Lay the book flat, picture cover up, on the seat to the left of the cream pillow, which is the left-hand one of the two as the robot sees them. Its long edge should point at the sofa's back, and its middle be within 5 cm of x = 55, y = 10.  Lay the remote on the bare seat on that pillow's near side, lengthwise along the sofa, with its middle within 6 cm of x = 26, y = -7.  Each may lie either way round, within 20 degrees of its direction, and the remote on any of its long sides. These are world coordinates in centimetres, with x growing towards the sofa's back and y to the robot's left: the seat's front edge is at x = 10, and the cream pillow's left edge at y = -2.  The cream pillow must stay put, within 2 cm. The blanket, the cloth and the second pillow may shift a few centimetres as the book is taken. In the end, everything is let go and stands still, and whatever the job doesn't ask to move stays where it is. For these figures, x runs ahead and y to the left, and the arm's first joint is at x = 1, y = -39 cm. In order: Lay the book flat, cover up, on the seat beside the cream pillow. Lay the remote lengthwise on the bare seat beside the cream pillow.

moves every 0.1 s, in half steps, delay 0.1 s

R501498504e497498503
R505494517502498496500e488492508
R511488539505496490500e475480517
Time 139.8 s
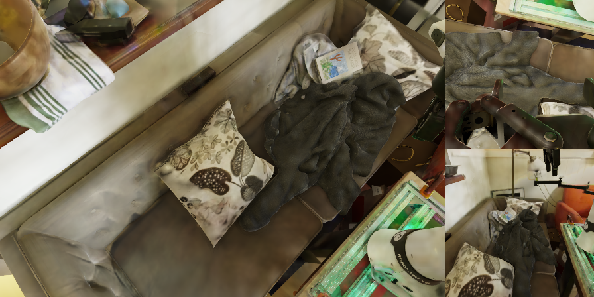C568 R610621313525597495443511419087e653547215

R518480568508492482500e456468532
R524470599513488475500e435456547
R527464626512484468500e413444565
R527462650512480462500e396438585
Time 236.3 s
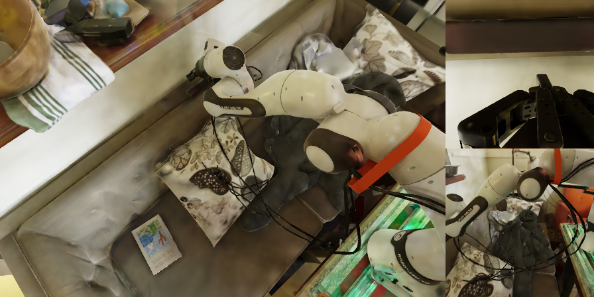C568 R471709421456575549426500433000e571624312

R517486480496496496500
R515492481496496496500
R512492484
R511492485
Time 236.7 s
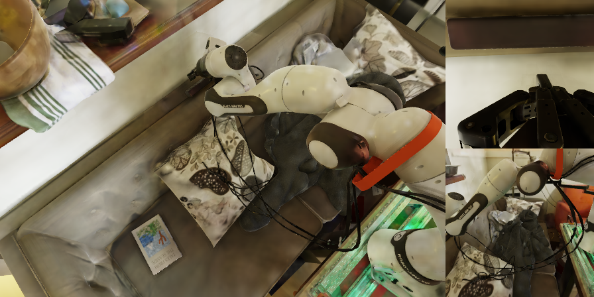C568 R472707421456575549426500433000e571619312

R511498485
R511510482496498496500
R512522481496498496500
R509528484
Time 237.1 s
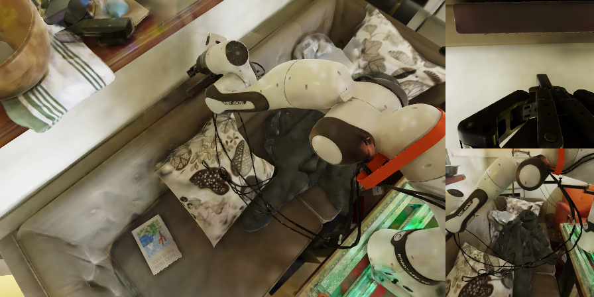C568 R472704421456575549426500432000e571615313

R506522489
R502512496
hold
R497498505
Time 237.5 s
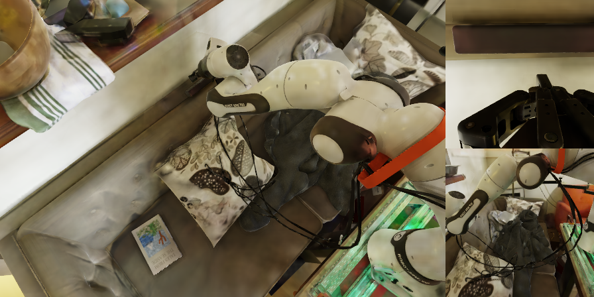C568 R474707418457577547427500432000e571614313

R497496505
R497496505
R497498505
R498498504
R498500504
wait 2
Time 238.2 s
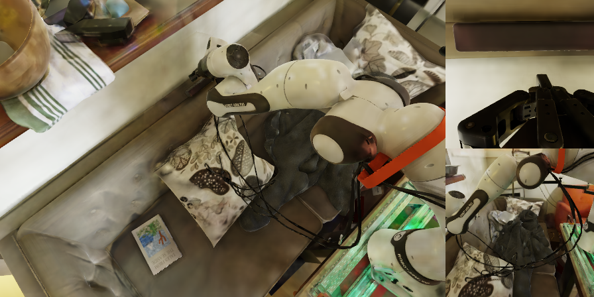C568 R474707419456576547427501432000e571614313

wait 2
R499504501
R512500489504500504500
R524496476508500509500
R537496464512500513500
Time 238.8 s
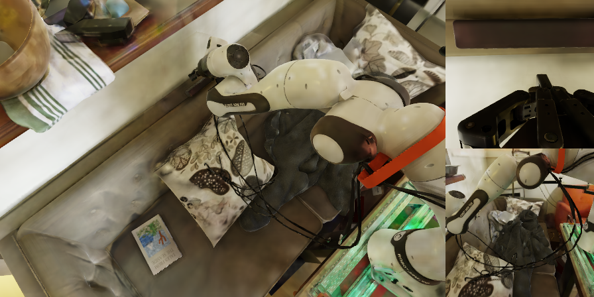C568 R473706419454574549427500432000e571613313

R551494452512500511500
R557490446511500509500
R557488449510502508500
R550486457505502503500
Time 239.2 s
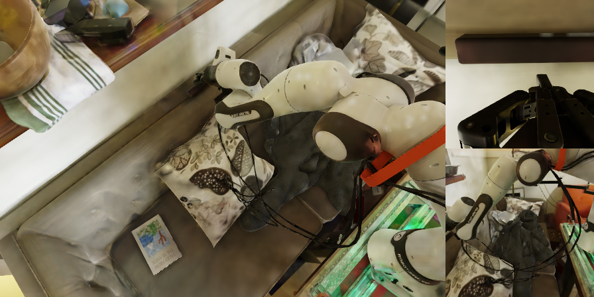C568 R477707414448566555427500431000e572611313

R540496467
R531502475501502499500
R525502480
R521504484
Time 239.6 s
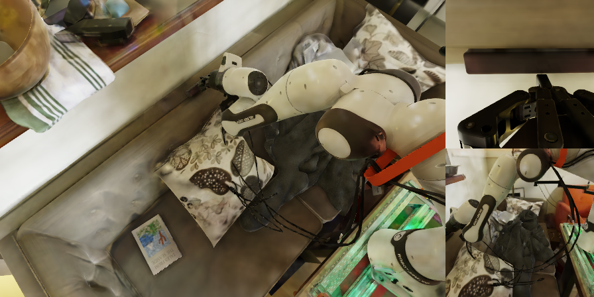C568 R480708412447564555428500431000e572608313

R516506488
R515508492
R510508496
R507508499
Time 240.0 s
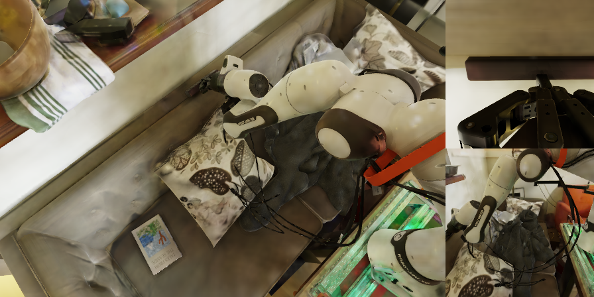C568 R481709411447565555428500431000e572608313

R506506500
R506504500
R504502502
R504502502
R504502502
R504502502
R504502502
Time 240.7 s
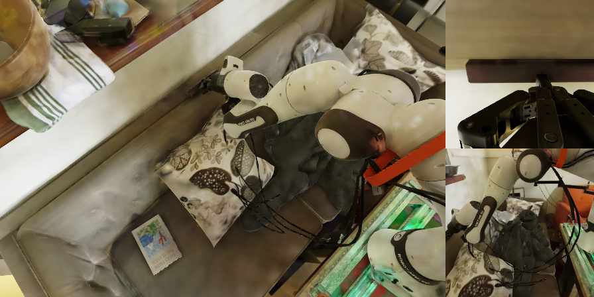C568 R482710411448565555428501431000e572608313

R503502500
R503502500
hold
hold
